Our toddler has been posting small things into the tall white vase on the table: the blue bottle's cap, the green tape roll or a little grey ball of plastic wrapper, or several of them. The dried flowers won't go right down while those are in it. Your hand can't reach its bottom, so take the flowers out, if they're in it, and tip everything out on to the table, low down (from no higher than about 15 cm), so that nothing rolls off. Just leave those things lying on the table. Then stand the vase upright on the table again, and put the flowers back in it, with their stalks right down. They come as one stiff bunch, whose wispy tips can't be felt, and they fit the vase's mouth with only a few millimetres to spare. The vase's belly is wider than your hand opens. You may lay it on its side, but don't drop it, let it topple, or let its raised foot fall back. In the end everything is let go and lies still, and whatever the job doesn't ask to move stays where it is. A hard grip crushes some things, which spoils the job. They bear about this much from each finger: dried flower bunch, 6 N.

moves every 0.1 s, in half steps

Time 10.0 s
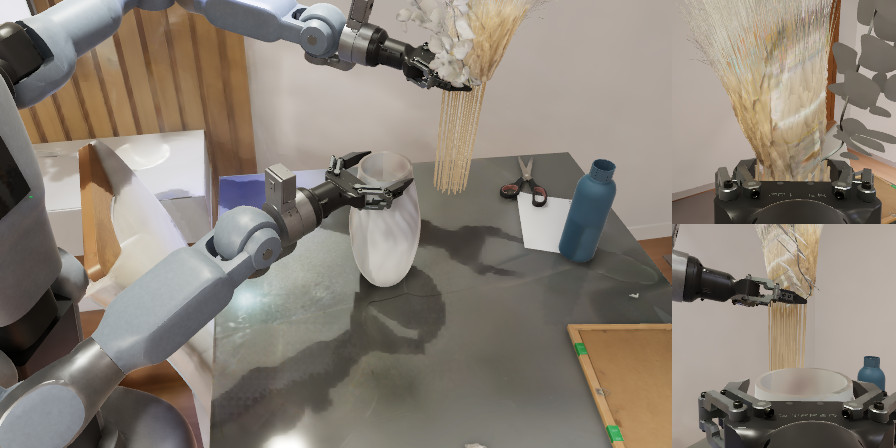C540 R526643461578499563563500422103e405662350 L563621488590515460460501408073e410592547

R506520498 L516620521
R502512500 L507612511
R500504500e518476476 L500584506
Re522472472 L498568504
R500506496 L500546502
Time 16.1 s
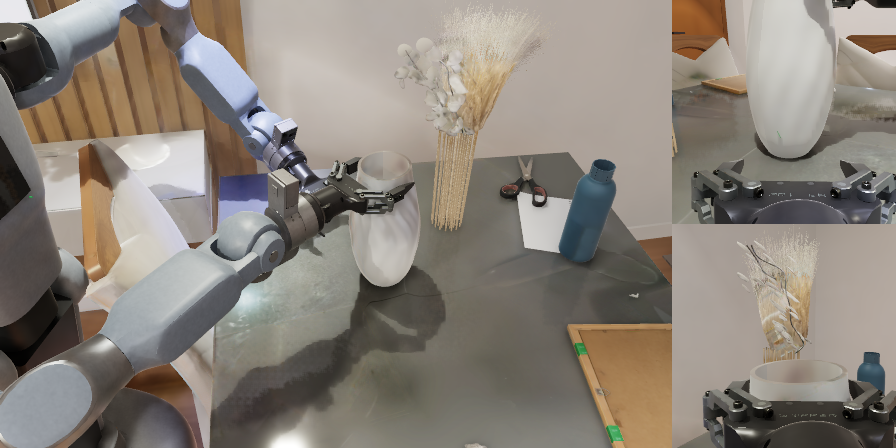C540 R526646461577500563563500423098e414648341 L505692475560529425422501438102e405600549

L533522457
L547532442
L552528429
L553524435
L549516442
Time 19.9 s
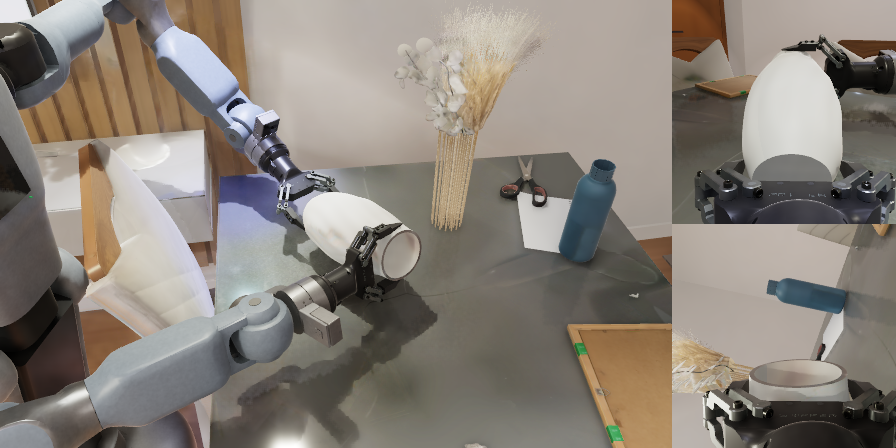C540 R530674440577503564508599486098e395669345 L496686472560530426422500437098e390600554

R514520473547502530490e493508511 L501442482
R512504477547502530490e496504504 L503426482
R511480485540502525490 L507420481
R509470491536502521490 L509424483
R508466495532502517490 L509430483
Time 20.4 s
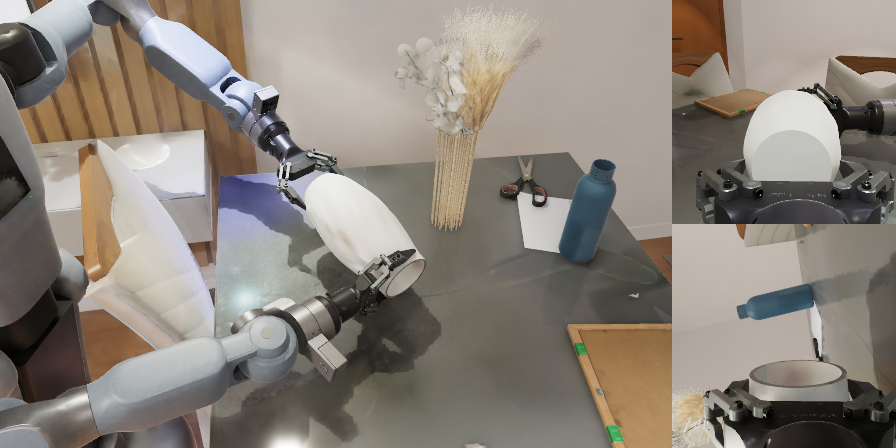C540 R532680436578503563481596518098e393671348 L498670469560530426422500437098e380602556

R506464498529502514490e507494493 L509436483
R506462500529502514490e509490489 L509440483
R506458502527500512490 L511444483
R506456502527500512490 L512444481
R506458502527500512490 L514444477
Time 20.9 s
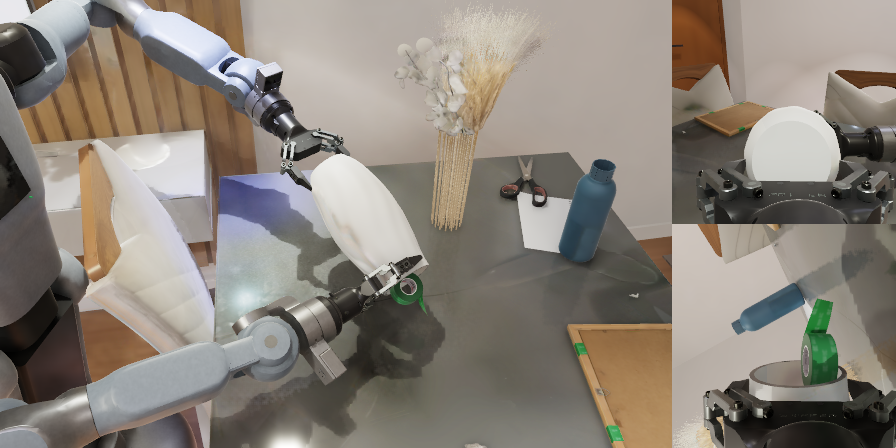C540 R532679435578503563466586537098e393671348 L501656465560529426422500437097e378603556

R506460502529500514490 L516448475
R506460502529502514490 L518448472
R506460502523502508490 L512462479
R504462504518500505490 L509476485
R502464504512500499490 L503488492
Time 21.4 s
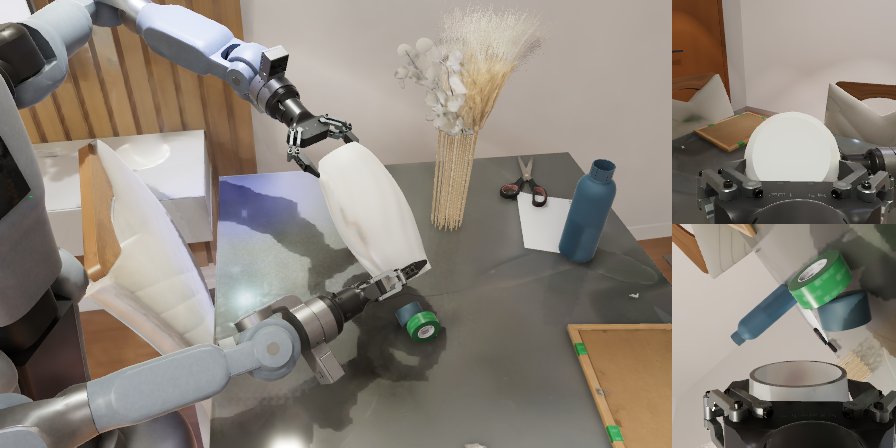C540 R533678435578503563457575550098e392672350 L505646460560529425422500437097e380603556

R502464504508500497490e497504514 L500496496
R502466506506500496490
R502464506506500496490
R502464506506500496490
R502464506507500493490
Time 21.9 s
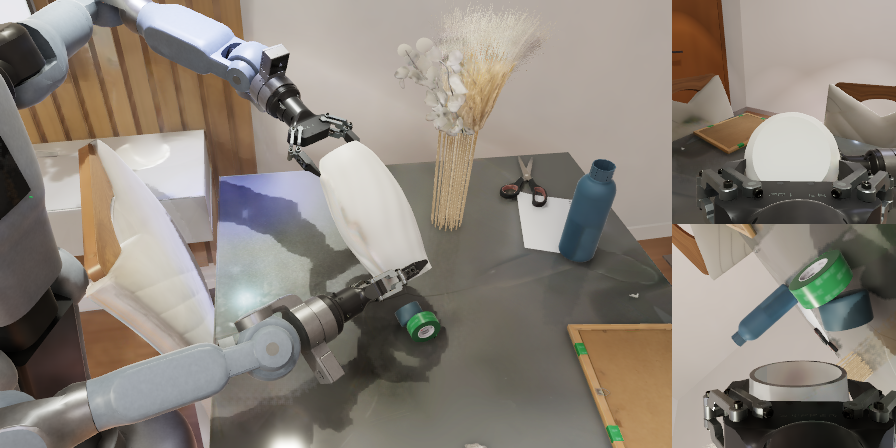C540 R533677434578503563457575550098e391673351 L505646460560529425422501437097e380603556

R502468506506500496490 L498502498
R502474506506500496490 L496506500
R500478506 L496510500
R500480506 L496512500
R500482506 L496512500
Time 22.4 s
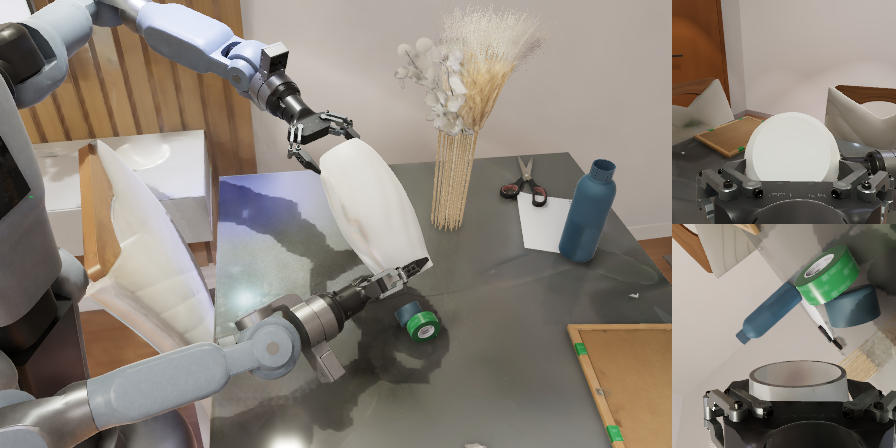C540 R533676434578501562458575551098e391673351 L505644460560528425422501438097e380603556

R498484506 L496514500
R498486506 L496514500
R498486506 L496514500
R498484506498500496490 L492520505
R498484506493500493490 L491526507
R495480508483498485490 L480540520500500506490
R493480513476498478490 L470554531501500508490
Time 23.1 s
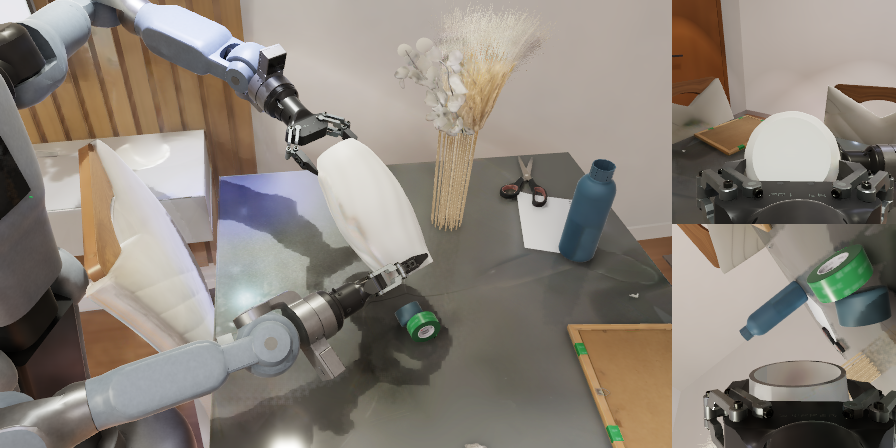C540 R533674434579501562463581546098e391672350 L503647462560527425422501438097e378603556

R488466521467498471490 L463560541
R486460521461498469490 L459562543
R482470526459498467490 L459582541
R480488528459498465490e519474460 L463600539
R475508532457498467490e519474462 L465618537
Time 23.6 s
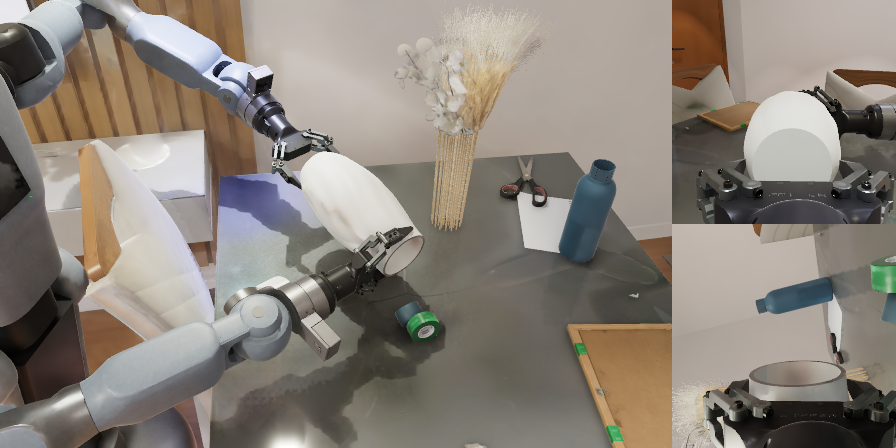C540 R530669439578500562488598515098e394668344 L495663472560527425422500437097e373604557

R475508532457498467490 L469620533
R475500532459498467490 L476608522
R473494532459500467490 L479602518
R473466532459500465490 L489568511
R473446532459500467490 L492544505
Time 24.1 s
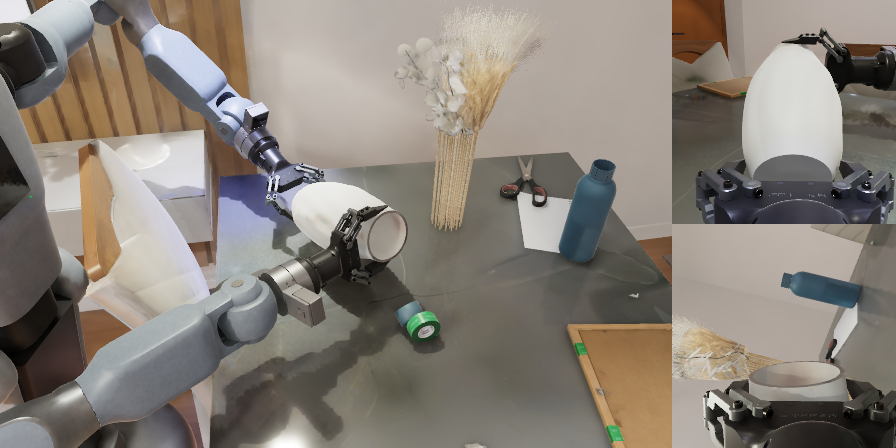C540 R524667446578500563514597482098e398664339 L490685478560529425422499437097e382601556

R474426530459500465490 L502516496
R474420530459500465490 L507504489
R474424528459500465490 L512498481
R476428524457502465490 L518494472
R480440520457502465490 L525496464
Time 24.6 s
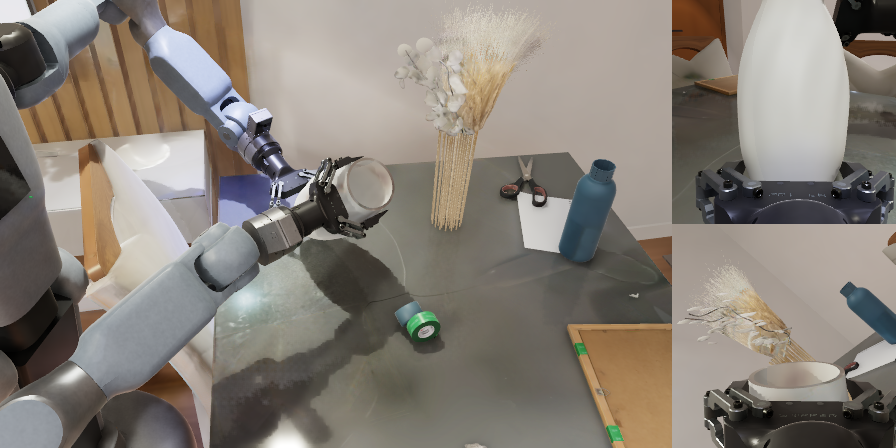C540 R517646456577501564543573446097e407652334 L492687474559530425422499437097e389600555

R483448517459502463490 L531496459
R487470513459502463490 L538506451
R489488511457504465490 L542514448
R492508505457504465490 L546520446
R494516502459504465490 L552520446
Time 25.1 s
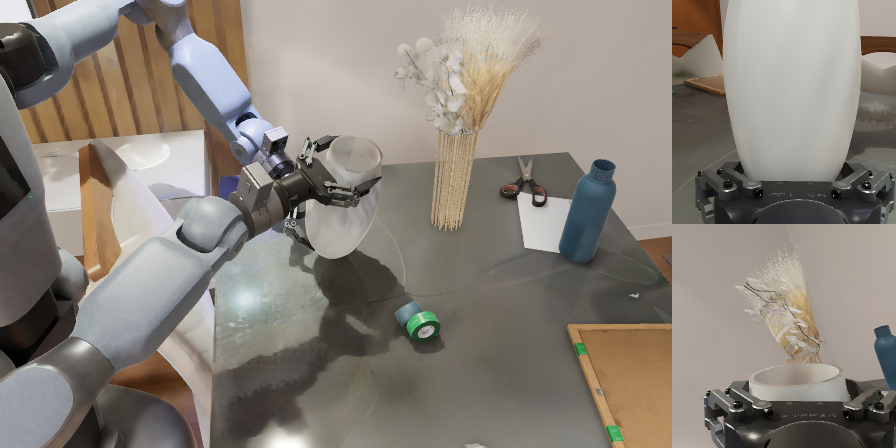C540 R512639462577500564561532427097e415641332 L501692462559531425422498438098e406600549

R502524496464504471490 L550518450
R507526489468504475490 L548508452
R513526483476506480490 L539506463
R516530481483506485490 L530508469
R518534478491506493490 L519514482e521520484
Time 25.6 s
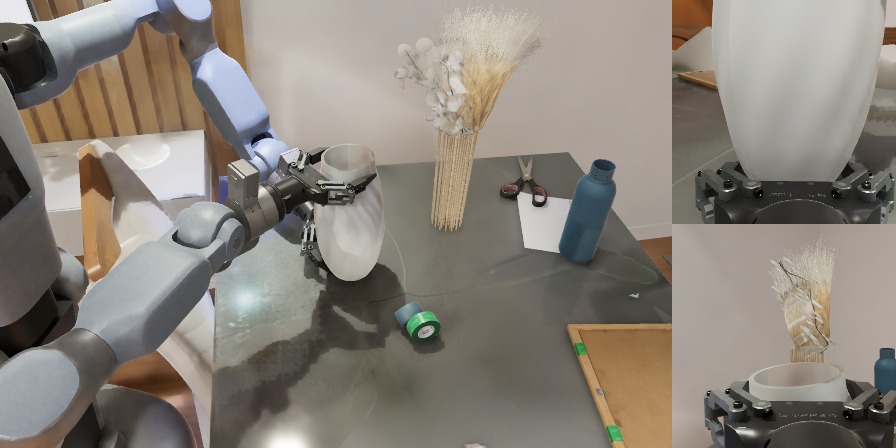C540 R510643464576501565565505424097e418636332 L508698453559531426422498437098e419602542

R520534476498506496490e490520501 L513516489e515522489
R520524476500508498490e490520501 L507506493
R520518478500508500490 L506498496
R516516479500506500490 L504498496
R516516479500506500490 L504498496
